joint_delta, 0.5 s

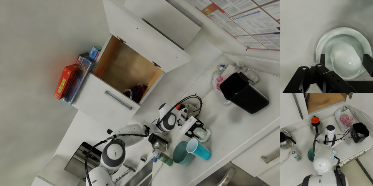R joints 16 45 -18 -90 18 133 -48, 697 11 31, -1 0 -100, -59 81 0, 69. Camera 106 -657 632, 65 75 -9, 37 -43 -82

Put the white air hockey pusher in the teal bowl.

R501497500497500500500460
